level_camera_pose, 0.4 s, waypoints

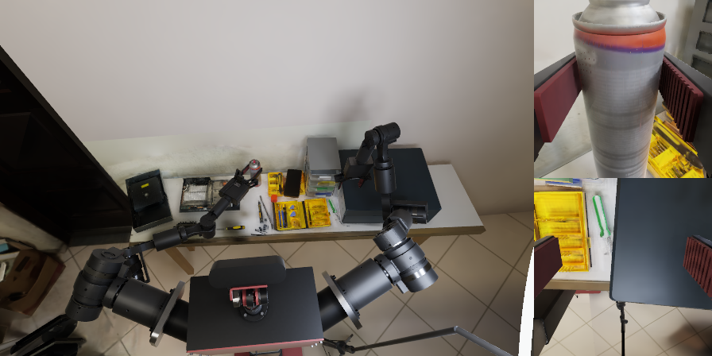R 338 1143 674, 0 100 5, 100 0 8, 86. L -85 1154 791, 51 17 84, 85 0 -52, 52. Camera 1353, -2 84 54, 100 3 0
R584786419500600505600500508086 L479789448551517584585500448052

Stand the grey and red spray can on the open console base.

L465779443551516585586500448011
